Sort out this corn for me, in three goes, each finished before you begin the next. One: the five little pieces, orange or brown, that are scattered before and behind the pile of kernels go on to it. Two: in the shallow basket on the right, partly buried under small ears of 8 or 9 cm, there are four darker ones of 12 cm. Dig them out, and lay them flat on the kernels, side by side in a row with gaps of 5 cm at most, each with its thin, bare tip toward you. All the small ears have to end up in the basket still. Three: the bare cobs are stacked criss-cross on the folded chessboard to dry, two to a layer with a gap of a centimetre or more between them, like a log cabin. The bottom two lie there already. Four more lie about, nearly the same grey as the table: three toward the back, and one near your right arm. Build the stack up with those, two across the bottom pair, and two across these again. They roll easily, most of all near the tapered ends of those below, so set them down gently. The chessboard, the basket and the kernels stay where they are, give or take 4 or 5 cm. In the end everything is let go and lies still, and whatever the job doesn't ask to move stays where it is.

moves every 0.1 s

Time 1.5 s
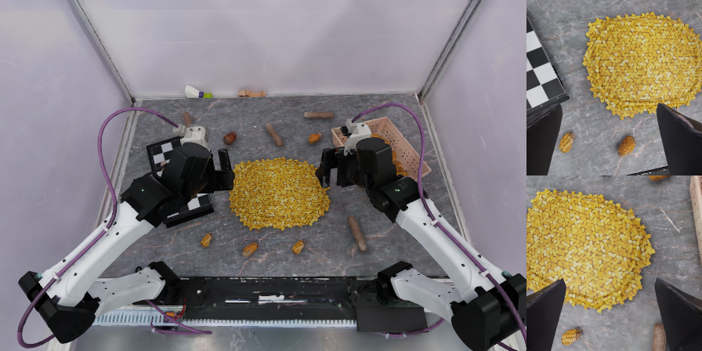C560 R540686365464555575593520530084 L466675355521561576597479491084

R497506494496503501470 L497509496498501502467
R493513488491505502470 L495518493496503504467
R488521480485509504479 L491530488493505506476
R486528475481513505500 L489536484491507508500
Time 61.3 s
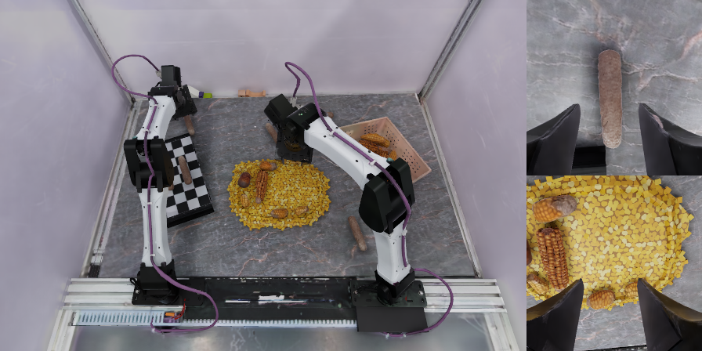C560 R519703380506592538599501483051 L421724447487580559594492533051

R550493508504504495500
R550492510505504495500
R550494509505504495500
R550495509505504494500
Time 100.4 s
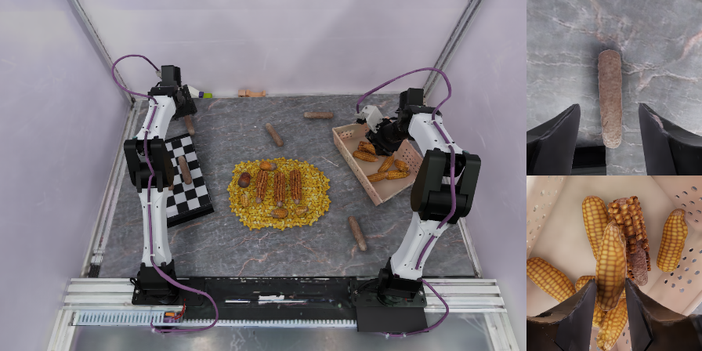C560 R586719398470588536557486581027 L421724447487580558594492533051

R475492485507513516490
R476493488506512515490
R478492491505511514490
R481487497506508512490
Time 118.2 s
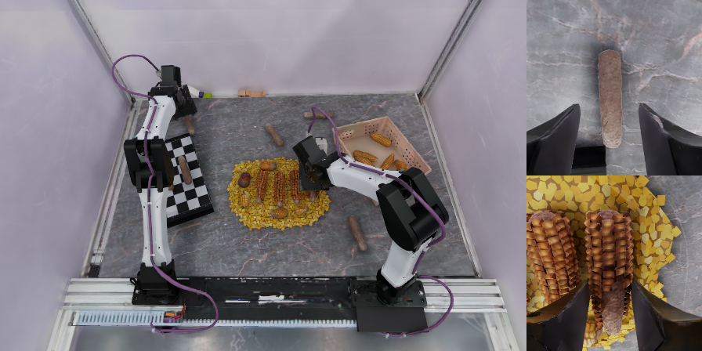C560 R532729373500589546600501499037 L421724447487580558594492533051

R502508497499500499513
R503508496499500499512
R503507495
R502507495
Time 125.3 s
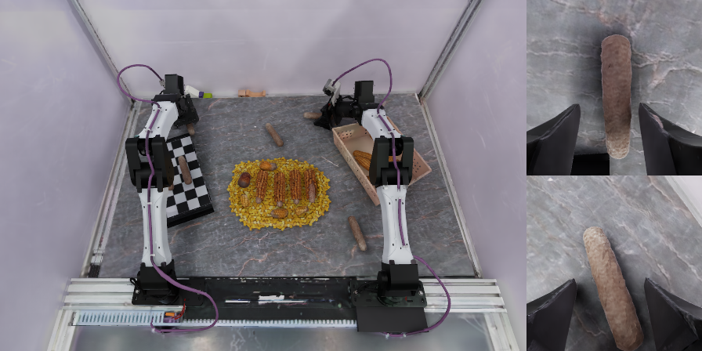C560 R544734449419541542546499589064 L421733444487583554594493533051

R500518496 L501519499
R501522496497500499500 L501523498497499500500
R501522496496500499500 L500522498497499500500
R502522496496501499500 L501520499
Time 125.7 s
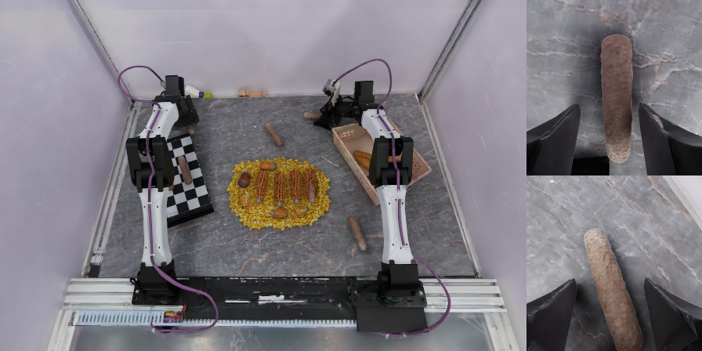C560 R543734450418540542545499589064 L421735444487583554594494533051

R502522495496501499500 L501517499
R503522494495502498500 L502517499
R503523494495502498460 L502517499498499500460
R503522494495502498460 L502517499498499500460
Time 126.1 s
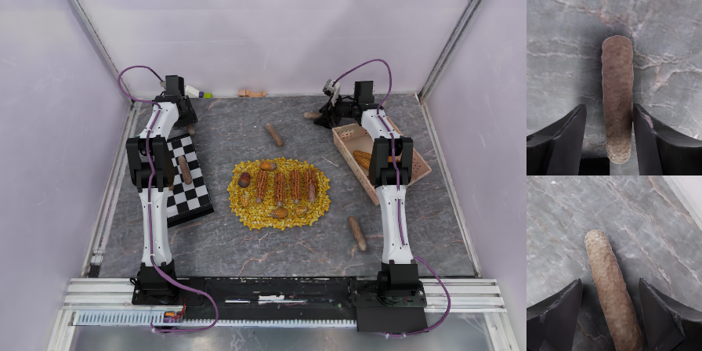C560 R543734449417539541544499590040 L421735444486583554594494534032

R503522495495502498460 L502517498498499499469
R504522496495503497482 L502515496497499499485
R504521496495503497484 L503515496497499499485
R504521496495503497484 L502515495496499499485
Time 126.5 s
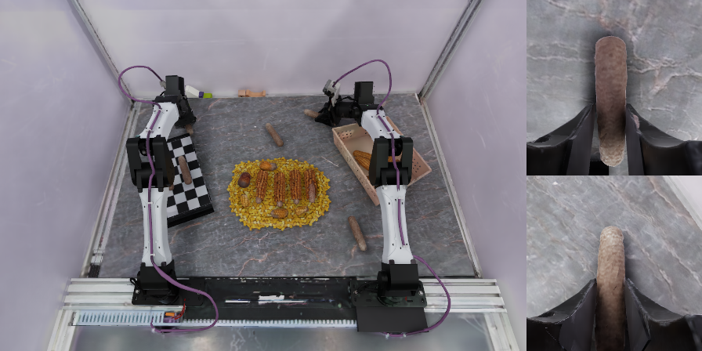C560 R542734449417538541544499590025 L421735445486582555594494534024

R504521495495502497484 L502515495496499499490
R504506495496503498490 L502501495500500499490
R504491495497504498490 L502487494504500500490
R504478495498505498490 L502473493507501500490
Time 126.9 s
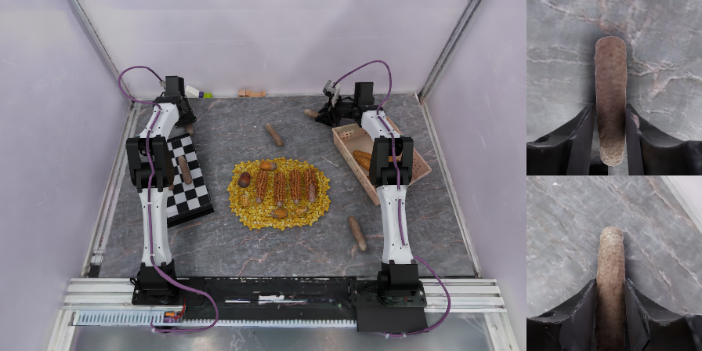C560 R543734449417538541544497590025 L421735445486581557594493534024

R504464495499505499490 L502460493510501500490
R504450497500505500490 L502446495511502500490
R502436499502505501490 L502433502515503501490
R500422502505502501490 L502419509517508502490
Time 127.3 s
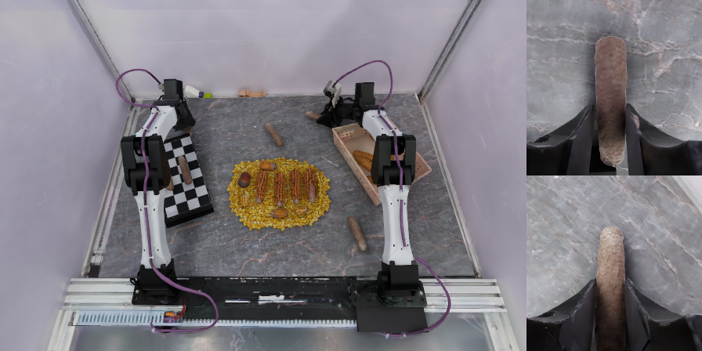C560 R544734447420542543547501588025 L421732441486580558594492534025

R499423504507501502490 L502427511516508502490
R499428505508500502490 L502437511514507502490
R498423505510499502490 L503429510514511503490
R497430505509499502490 L502430510514510503490
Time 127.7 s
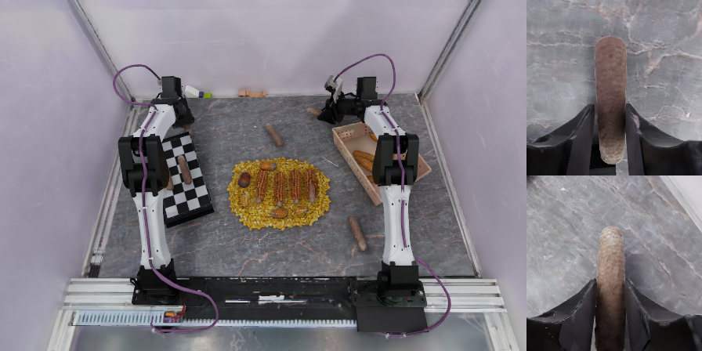C560 R544728447420542542548502588025 L422728441488579560596492528025

R493418504510497502490 L502417510516514505490
R493422504511497502490 L501419510515511504490
R495428503511498502490 L500422510515509503490
R496440501510498502490 L499428510515506502490
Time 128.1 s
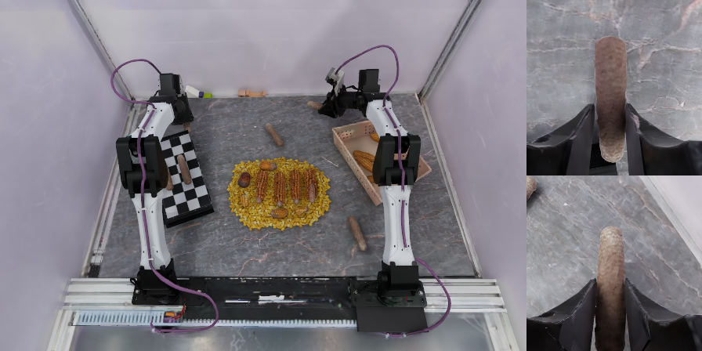C560 R544721448420542543548500588025 L423724441492578562598494520025

R492433498509496502490 L499418510515510503490
R493435498509496502490 L498419510515509503490
R493435499510496502490 L498420510515507503490
R493444499510497502490 L496424510516505502490
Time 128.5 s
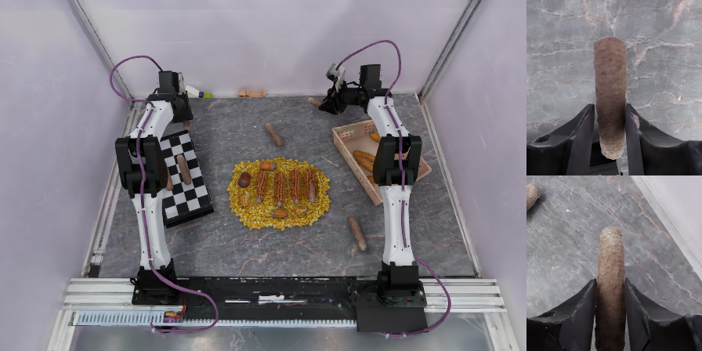C560 R544717448420542543547500588025 L423722441494578562599495515025

R492450497508497502490 L496427510516503502490
R492449498509497502490 L496430510515503501490
R482441493510495502490 L496417509516508503490
R482442494510495502490 L496420509515507503490
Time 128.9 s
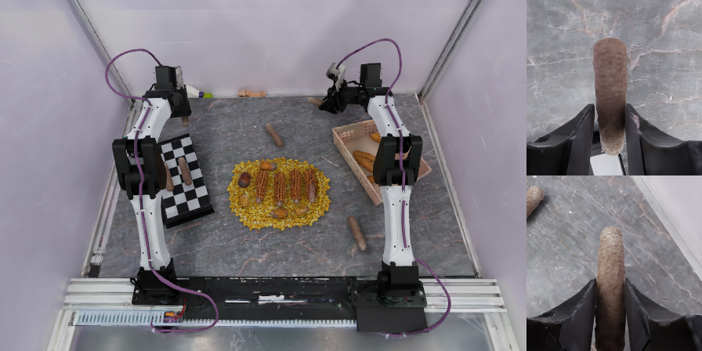C560 R543713447420541543547498588025 L423712443496573568599496511025

R474441489510494502490 L496426504512511505490
R466457484507493502490 L497446493506513506490
R460473479505493502490 L499462484500516507490
R456486479504492502490 L500469473497518508490
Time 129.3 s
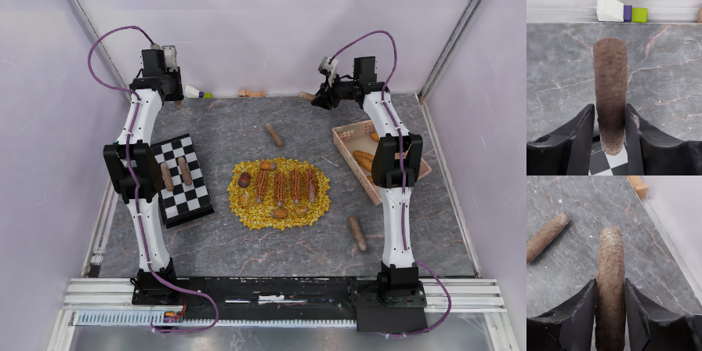C560 R534705442417540539541496591025 L423694444501566575600500499025

R455492480505493502490 L500465466498519509490
R458492484506493503490 L501468457500520509490
R460492485507494503490 L501476451500520508490
R462489487507494503490 L502495448498520508490
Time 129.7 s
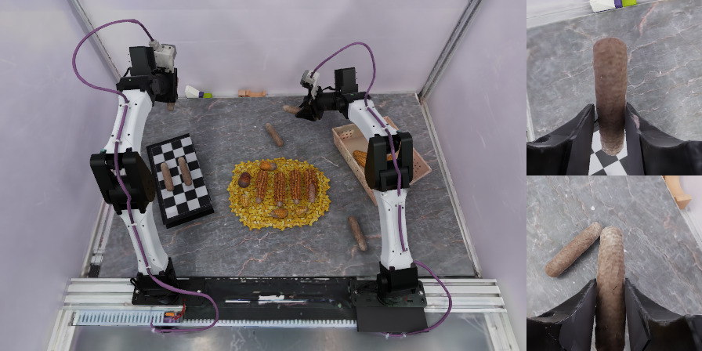C560 R521712435414540531533497594025 L423684433509566575598508482025

R462489487507494503490 L502508453497520508490
R461489487506494503490 L502519456497521508490
R460490486505494502490 L503522458497522507490
R460492486504494502490 L503520458497522507490
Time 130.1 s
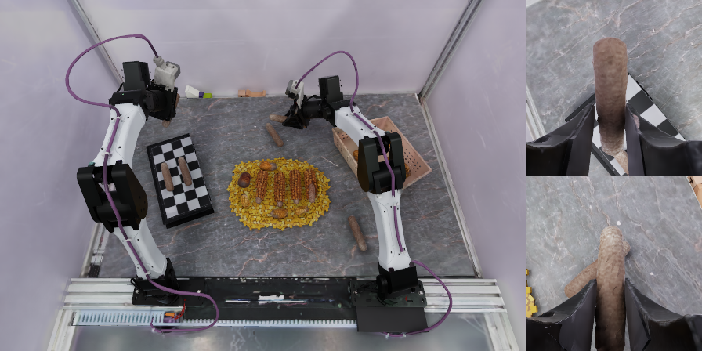C560 R509715429411539525525495597025 L423688418517571569592513464025

R460494486503494502490 L503515459498522506490
R461500485501494502490 L504514458498523506490
R462506484500494501490 L504517455496523505490
R462513484498494500490 L505521453494524504490
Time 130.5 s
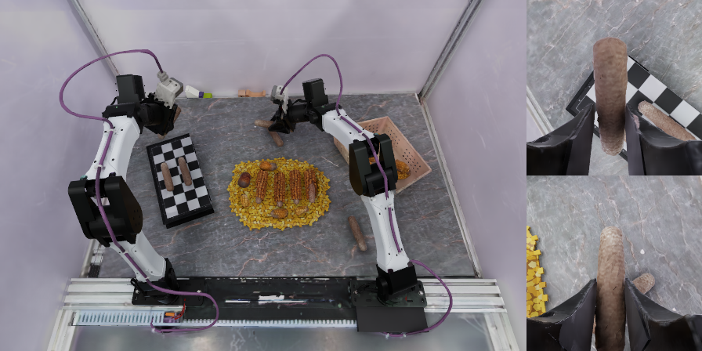C560 R496714424409538518517494598025 L423690407525572564582519447025

R462519484497493500490 L505525449492525503490
R462526485496493499490 L506529447490525502490
R463530485496493499490 L507532445489526501490
R467531485495493499490 L509534447489526500490
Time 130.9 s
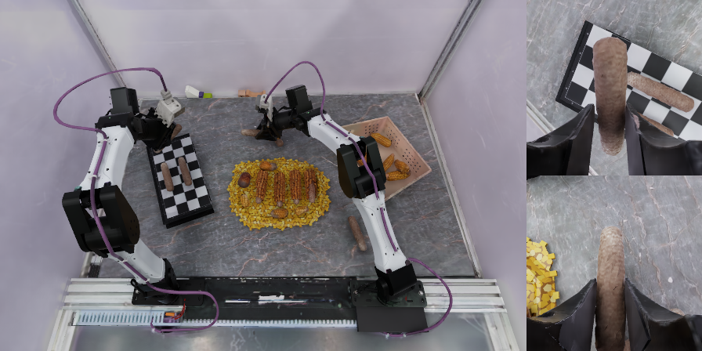C560 R485720418408539509508496600025 L422695396534577555568520430025

R470529486496493499490 L510536447488526499490
R476527490496494499490 L510538452489525498490
R482526492497495499490 L510537457489523497490
R489521495497496499490 L510530466491518496490
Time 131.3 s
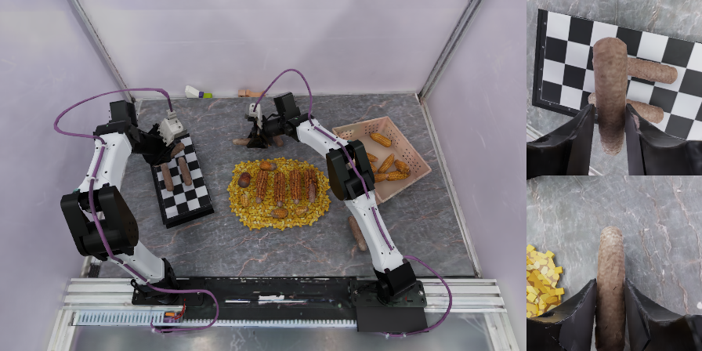C560 R478726415409541504503498600025 L422702387541580543553517417025

R494519496498497500490 L510528472491515495490
R496517498498497500490 L510529476491513495490
R497516498499497500490 L509532476490512494490
R496514498499497501490 L509531477489509494490
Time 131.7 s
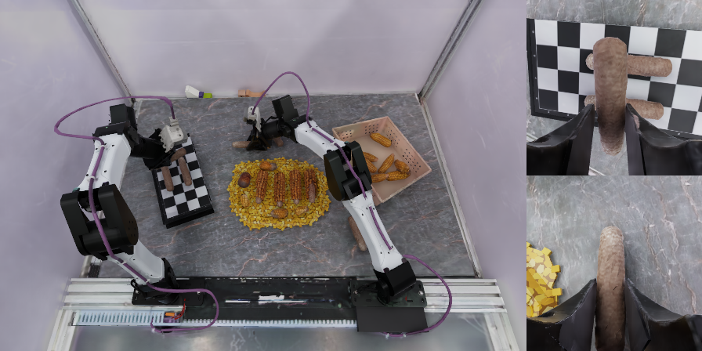C560 R477730415409542502502499600025 L423704385545581538542519411025

R497513497 L509532478488506494490
R497511498 L509529479488504494490
R497511498498498501490 L509530480488503494490
R497512498 L509529480488503494490
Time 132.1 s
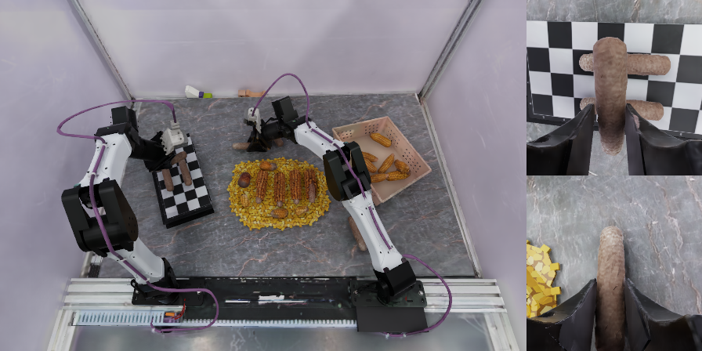C560 R477732415409542501501500600025 L423707384547581535538517409025

R497510498 L509530480487502494490
R497508498 L509529481487502494490
R497506498 L509526481488502494490
R497505499 L509523481489502494490
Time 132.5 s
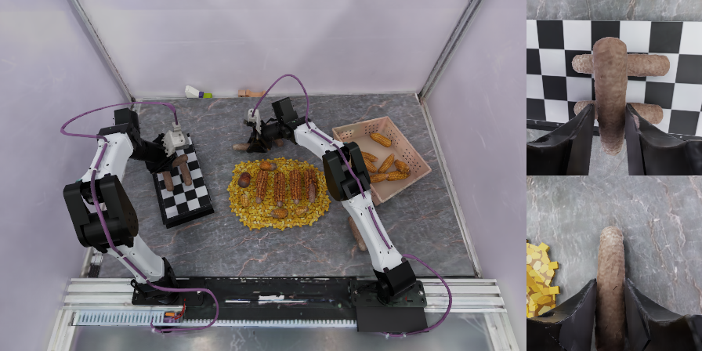C560 R477733415409542501501500600025 L423710384547582532537514408025

R497506499 L509519481490501494490
R497506498 L509518481490501494490
R498505498 L509518481490501494490
R499502498 L509518481490501494490
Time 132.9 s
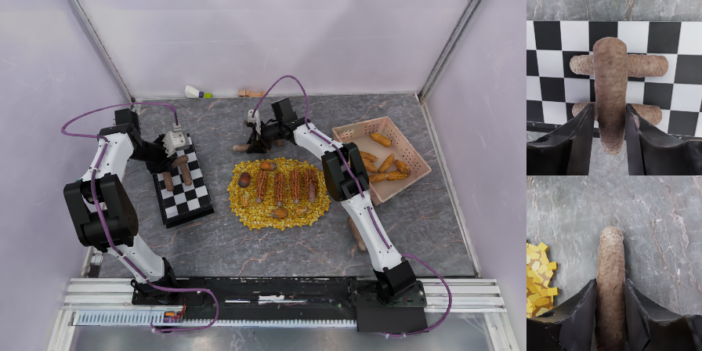C560 R477734414409541500500501600025 L423711383548582530537512408025

L508517482491501495490
L506512486493500496490
L503505493497500498490
hold
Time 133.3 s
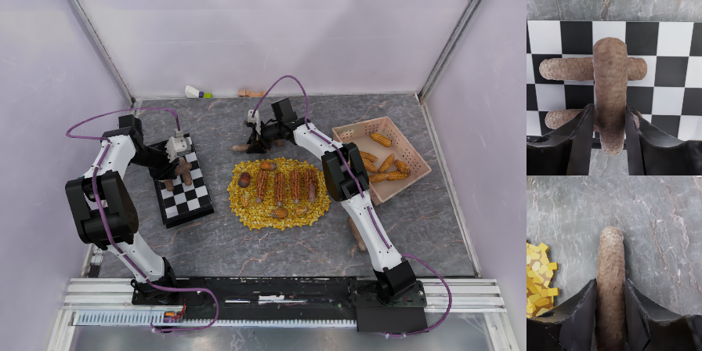C560 R477734414409541499500501600025 L425715379552582524537504407025

hold
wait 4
R500504500 L499505501498500500490
R500507500 L499511501497501500490
R500507500500500500514 L499514501495501500490
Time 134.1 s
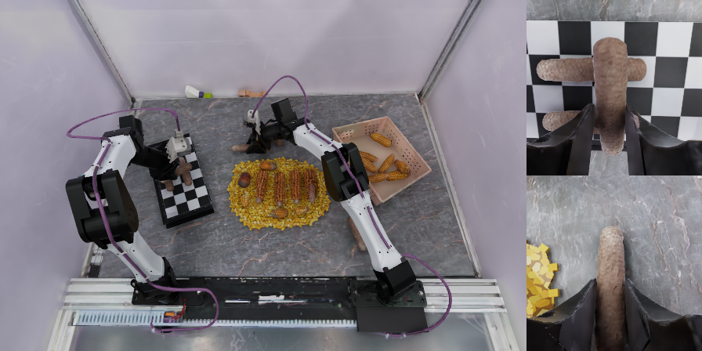C560 R476734414409541499500501600025 L425717379552582522536502407025

R500507500500500500513 L499515501495501501490
R501507500500500499512 L498510501497501501490
R501507499 L498508501497501502490
R501507500 L498507501497501502490
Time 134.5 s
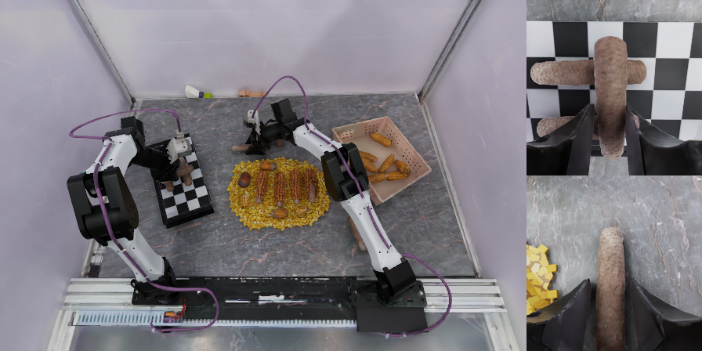C560 R476734414409540499499500600037 L425718379553582521536500407025

R501507499 L498507501497501502490
R501493499 L497507501498501502514
R502479499500501500500 L497506501498501502513
R502465499501502500500 L498506501498501502511
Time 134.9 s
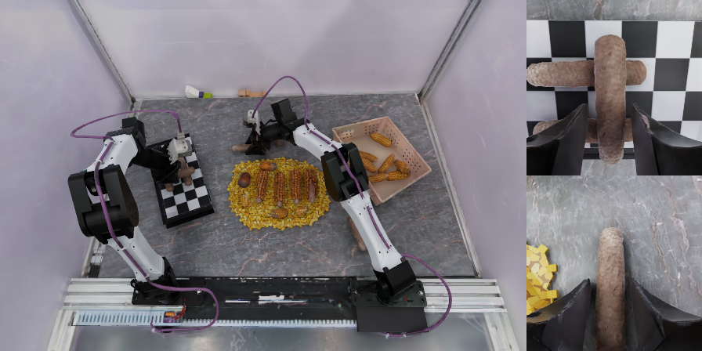C560 R476734414409540499499500600037 L425720378554582519536498407036

R502452499 L497502502
R502439499502502501500 L497497503
R502425501503503502500 L498495504
R501427504505503503500 L499494504
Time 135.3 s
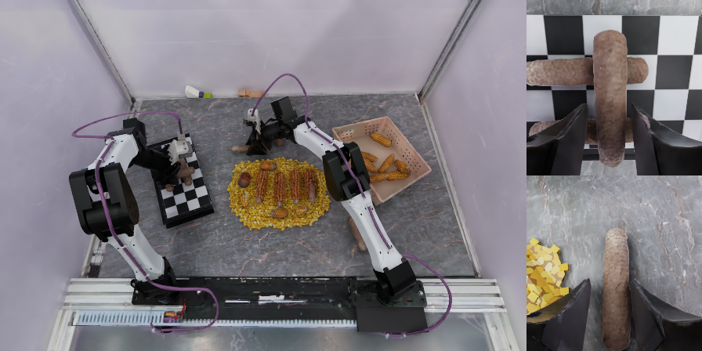C560 R477731412409542498499504600037 L425721379552583518535498406037

R509425502508504504500 L500483504
R519427499509505505500 L501473502
R531436494510506504500 L501461501
R537438497512506505500 L502454497
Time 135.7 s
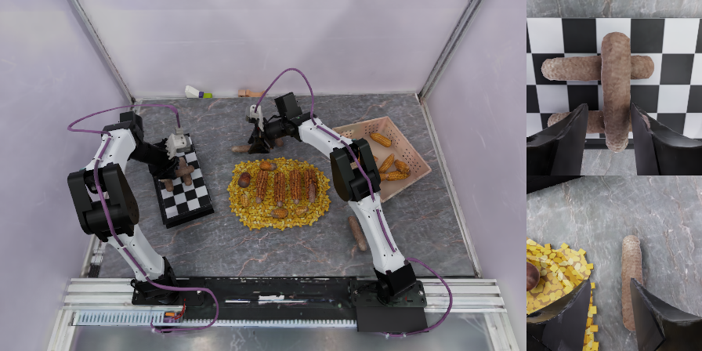C560 R479722408409542498499503600037 L424716381552583519535499406037

R542444501514507506500 L508450497500500501500
R546451503515507506500 L513449498500501501500
R546457500516506506500 L524463503499501502517
R543459497516505506500 L534477508498501502517
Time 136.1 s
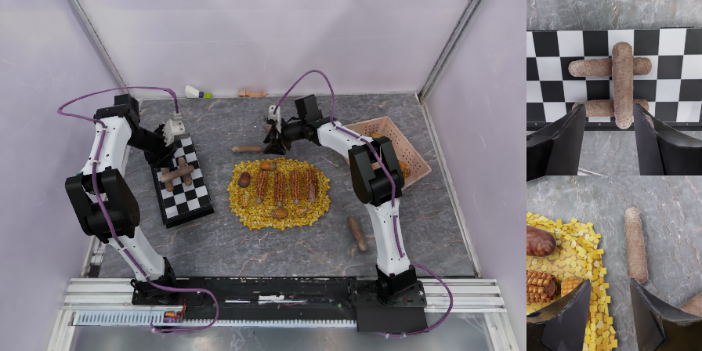C560 R493717404409541506506500600037 L425702383550584520534503406041

R541458495516504506500 L540494511497500502512
R540457495517503506500 L539505516497499502500
R541457495517503505500 L536516520496497502500
R542460494516502505500 L534522526498496503500
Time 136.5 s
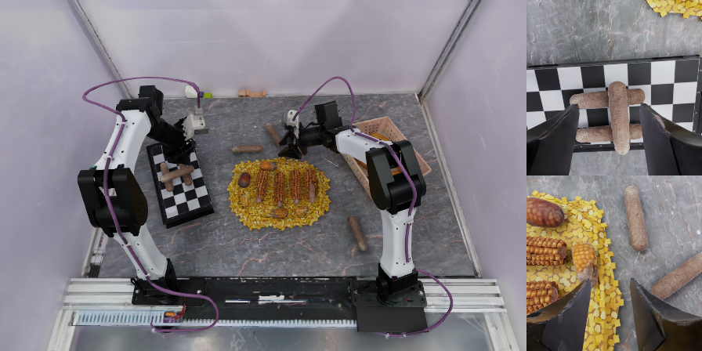C560 R507714400409538513511493599037 L439702387549586515529501404053

R543463492515502504500 L534522529500496503500
R543465491514502504500 L534520531502497503500
R543468489513502503500 L534518533503497503500
R543468488513501503500 L534518533503497502500
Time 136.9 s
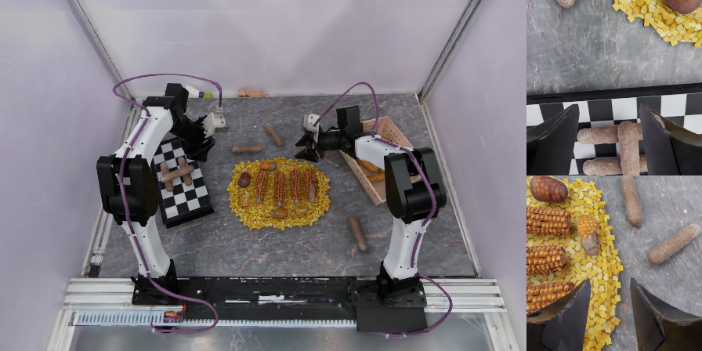C560 R520712396409536519515487598037 L450709394546588514527501404053

R542470488512501503500 L535519532502497502500
R543472486511500502500 L536519531502497502500
R543475483509500502500 L536519531502498502500
R543477480508500501500 L536519530502498503500
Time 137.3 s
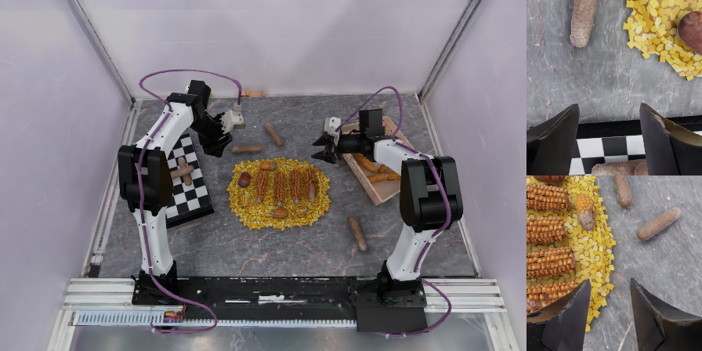C560 R533708393409534524518479596037 L460715401543589513526502403053

R542479478507500501500 L536520530502498503500
R541480477506500501500 L536520529502498503500
R541481476506500501500 L536520527502498502500
R538483476505499502500 L534519524501498502500
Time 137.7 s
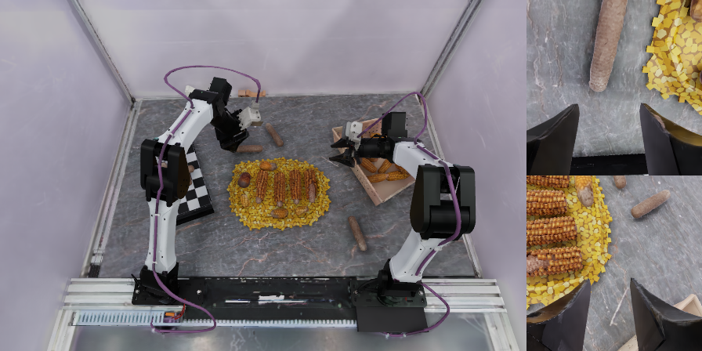C560 R547706389410533528520475595037 L471721410541590514524504403053

R527484478504499502500 L524514516500497502500
R522484479503498502500 L518511511500497501500
R518482482504498502500 L512509505499497501500
R518480484504498502500 L511507505499497501500
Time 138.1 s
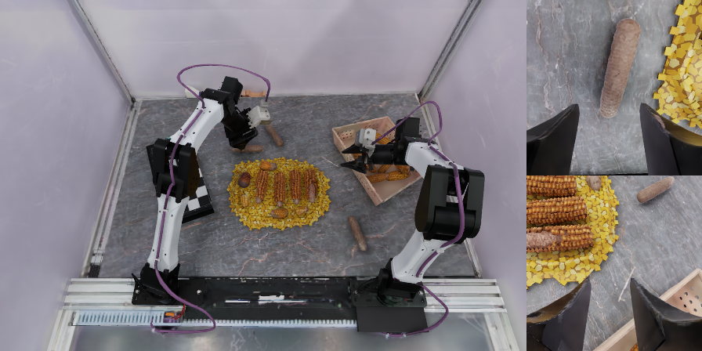C560 R554707384410534527520475595037 L476723414539591515524506403053

R517478489505499502500 L511507506
R513478493505500502500 L510507502
R509480493504499503500 L507507499
R508481493503500503500 L505505498
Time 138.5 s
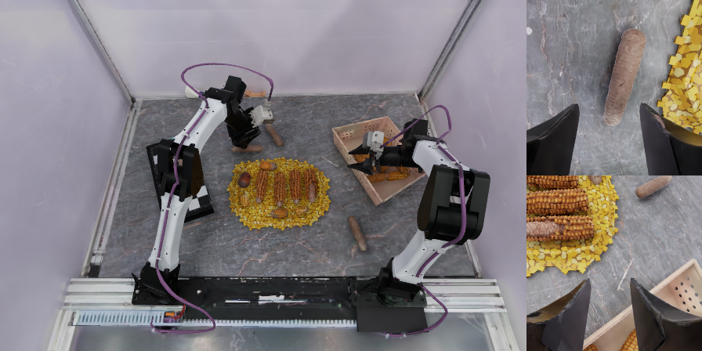C560 R558706383410533528519472594037 L478724415538591515524506403053

R509481494503500503500 L505504499
R510482494503501503500 L505504500
R510483495503501503500 L505504499
R509483496502500503500 L504504500
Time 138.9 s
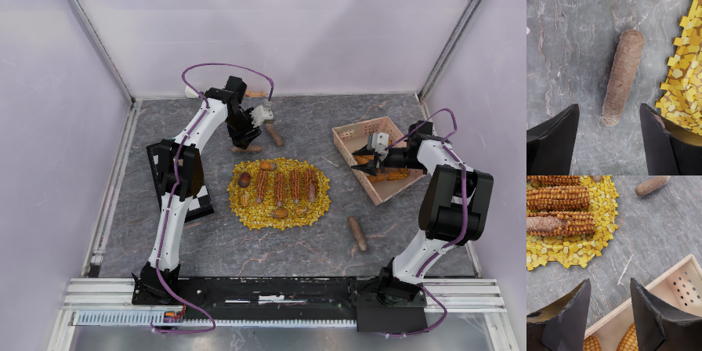C560 R561705382410533528519471594037 L479725415538591515525505403053

R506483497502500503500 L503503501
R503484498502500503500 L502501502
R501488497500501503500 L501499502
R501489497500501503500 L501498503
